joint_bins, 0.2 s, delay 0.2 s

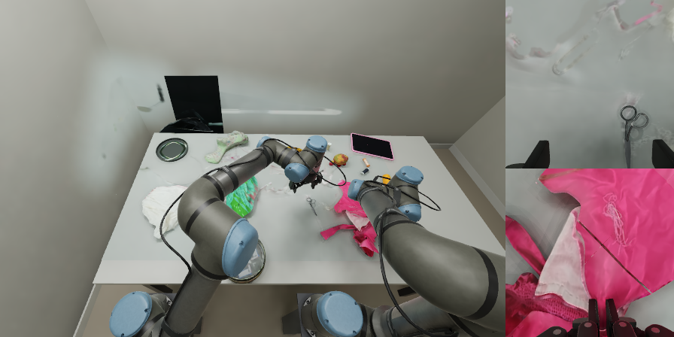R joints -110 -96 -121 -54 89 -68, 379 -596 80, 0 1 -100, 74 -67 0, 9. L joints -130 -133 -62 -75 88 -53, 500 -295 109, 1 -4 -100, 22 -97 4, 88. Camera -55 -34 976, 62 -2 -79, 0 -100 2

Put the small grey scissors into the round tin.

128 128 128 128 128 128 0 122 123 131 129 129 121 255
